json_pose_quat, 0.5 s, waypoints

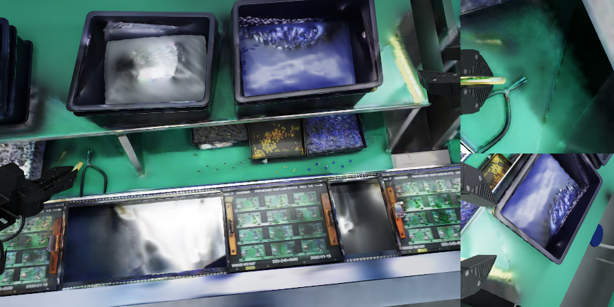R 522 -368 525, 62 30 -72, 54 -83 12, 68. L 509 472 150, 61 -36 -70, -61 -78 -13, 11. Camera 217 40 997, 34 -3 -94, -10 -100 0
{"right": {"position": [0.522, -0.368, 0.525], "rotation": [0.052, -0.884, -0.284, -0.368], "gripper": 0.068}, "left": {"position": [0.509, 0.472, 0.150], "rotation": [0.069, 0.864, -0.322, 0.381], "gripper": 0.011}}

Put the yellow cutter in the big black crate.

{"right": {"position": [0.522, -0.368, 0.526], "rotation": [0.052, -0.884, -0.283, -0.369]}, "left": {"position": [0.418, 0.412, 0.272], "rotation": [0.124, 0.839, -0.381, 0.367], "gripper": 0.000}}
